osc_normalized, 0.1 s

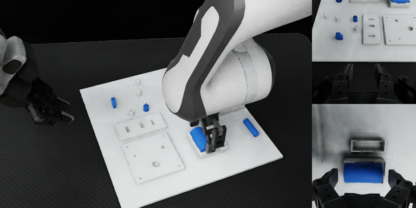R 414 -138 42, 0 0 -100, -95 -31 0, 76. L 444 168 108, 20 -61 -76, -95 -31 1, 34. Camera -119 -2 700, 70 -4 -72, -5 -100 0

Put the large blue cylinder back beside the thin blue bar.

[0.000, 0.000, 0.000, 0.000, 0.000, 0.000, -0.68, 0.000, 0.000, 0.000, 0.000, 0.000, 0.000, 0.19]
